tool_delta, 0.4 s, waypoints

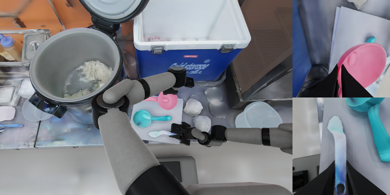R 137 875 173, -70 71 10, 15 0 99, 17. L 110 756 362, 0 100 2, 4 2 -100, 5. Camera 900, 1 92 40, 100 -1 0

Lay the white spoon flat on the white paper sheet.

R498502499501499500487 L504500563501501501495
